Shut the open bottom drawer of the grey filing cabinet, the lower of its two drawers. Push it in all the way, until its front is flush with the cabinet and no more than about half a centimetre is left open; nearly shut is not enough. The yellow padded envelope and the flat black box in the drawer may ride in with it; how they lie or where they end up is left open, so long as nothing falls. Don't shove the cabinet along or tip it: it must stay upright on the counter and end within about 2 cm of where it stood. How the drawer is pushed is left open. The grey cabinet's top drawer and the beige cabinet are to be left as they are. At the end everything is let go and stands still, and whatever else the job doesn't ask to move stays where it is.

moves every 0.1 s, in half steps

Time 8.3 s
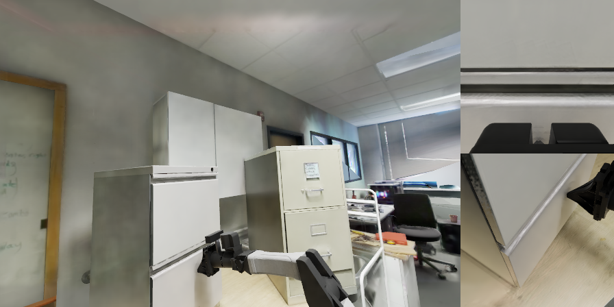C493 R461598454417519552553502585000

R475516514507502508500
R475516514507502508500
R475516514507502508500
R499516498507502508500
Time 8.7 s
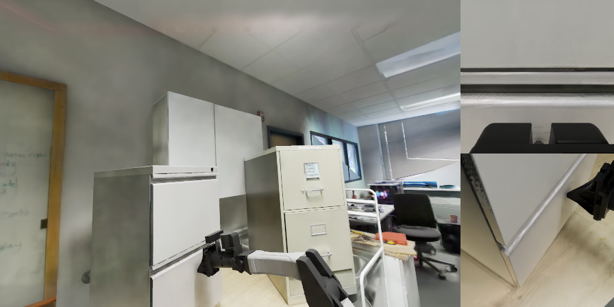C493 R461598454416519552553502585000

R526516482507502508500
R524518482505502509500
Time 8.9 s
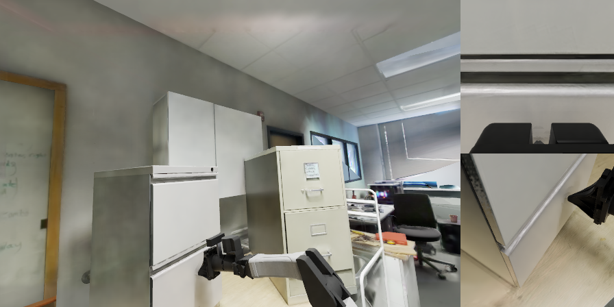C493 R462603452416519552553502585000

R541498471504502505540
R547458469507502510540
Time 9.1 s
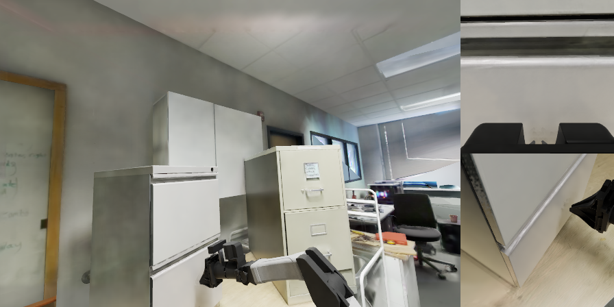C493 R465608450417522551553502585018

R547442469510502512540
R541432475510502514540
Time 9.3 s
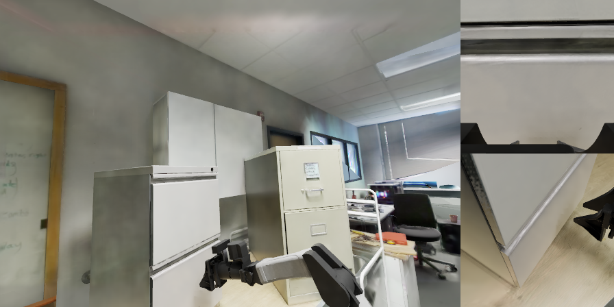C493 R468604446417520552553502585053

R536444481510502512527
R539470482504502507517
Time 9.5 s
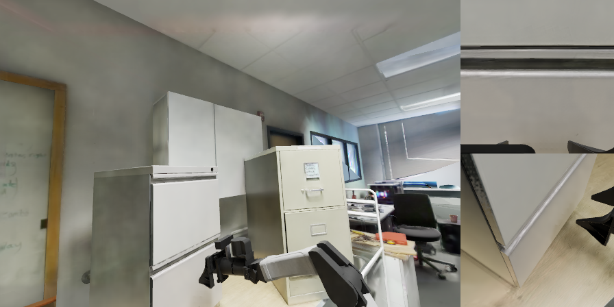C493 R470599444416516552553501585075

R534488488
R535488490
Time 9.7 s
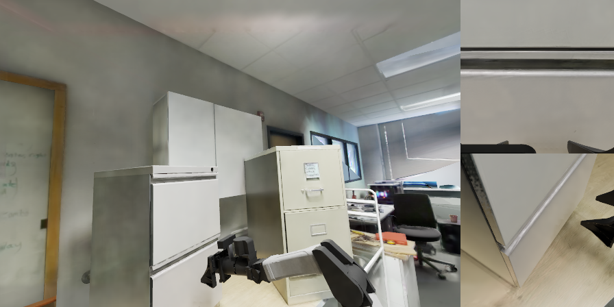C493 R472599443416516552553501585075

R536482487
R531478486
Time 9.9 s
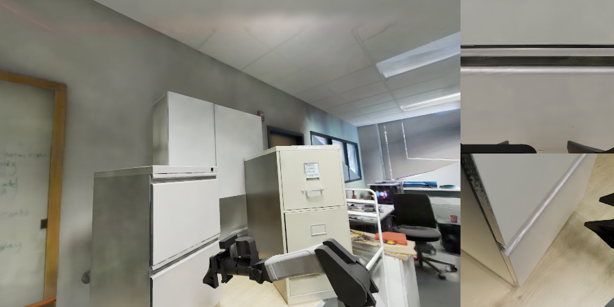C493 R475598443417516553554501584075

R528472488
R519482492
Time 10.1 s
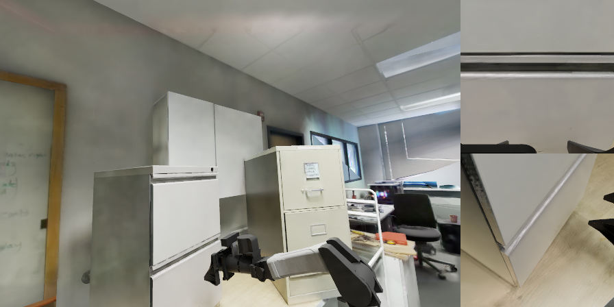C493 R476595442417514553554501584075

R515496495
R512506497
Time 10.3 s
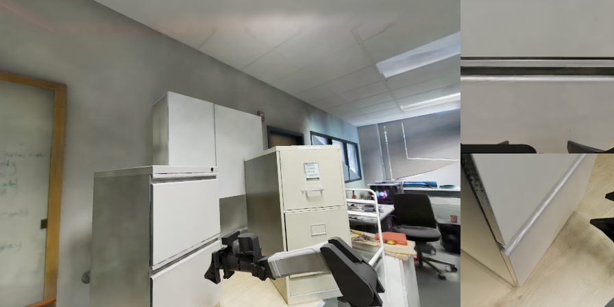C493 R476594442416514553554500584075

R512510497
R512508497
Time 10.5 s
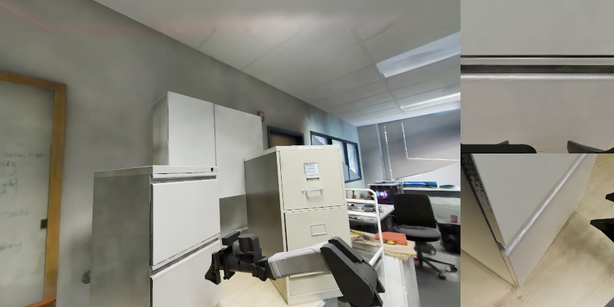C493 R477595442417515553554501584075

R510504497
R506494498
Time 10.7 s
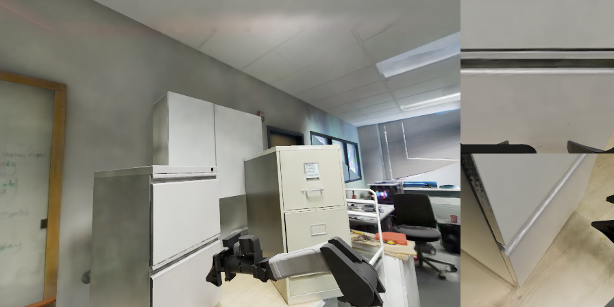C493 R477597442417516553554501584075

R501488498
R499490496
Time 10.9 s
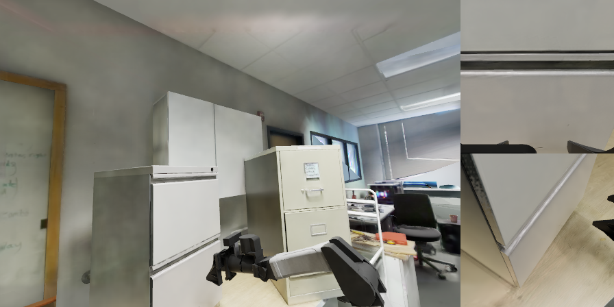C493 R478595442417515553554501584075

R498496499
hold
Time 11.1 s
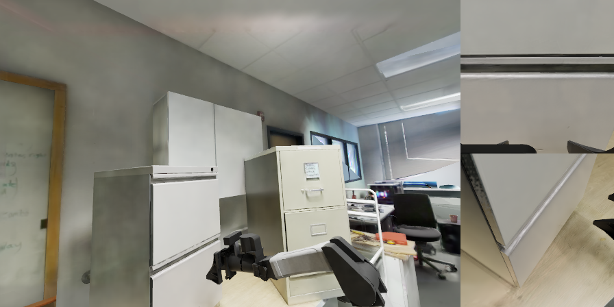C493 R478594442416514553554501584075

R498506501
R498506501
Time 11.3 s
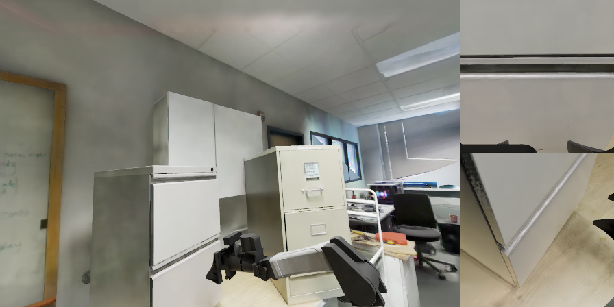C493 R478594442416514553554501584075

R498506501
R498504501
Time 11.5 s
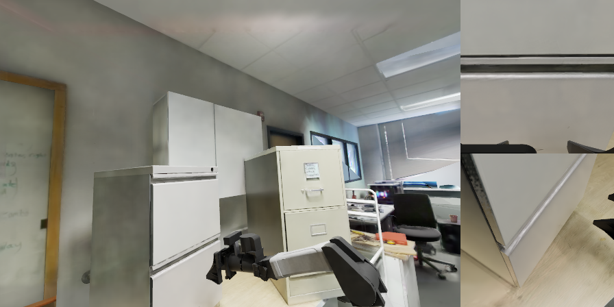C493 R478594442416514553554501584075

R498506501
R498506501
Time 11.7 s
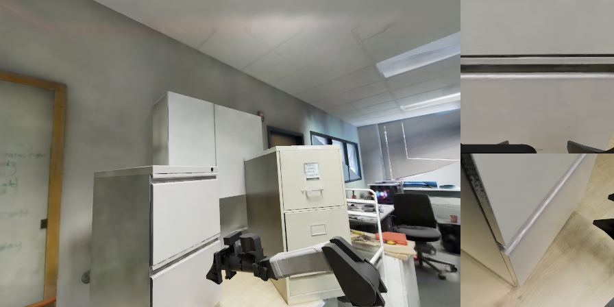C493 R478594442416514553554501584075

R498506501
R498504501
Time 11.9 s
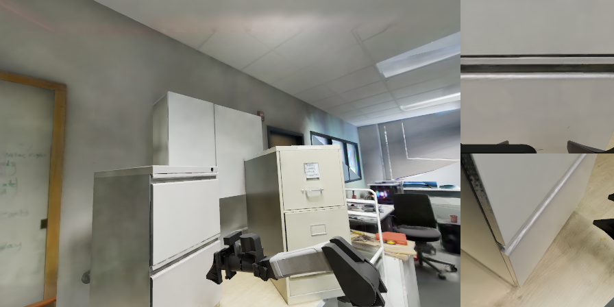C493 R478594442416514553554501584075

R498504501
R498504501
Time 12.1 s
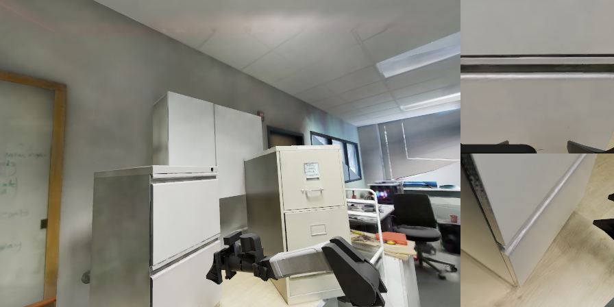C493 R478594442416514553554501584075

R500504500
R500504500
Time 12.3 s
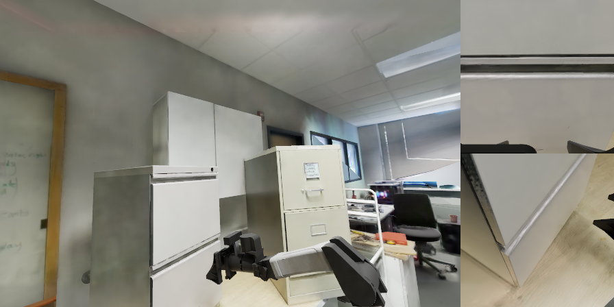C493 R478594442416514553554501584075

R498504501
R500504500
R500504500
R500504500
R500504500
hold
hold
R500504500
done
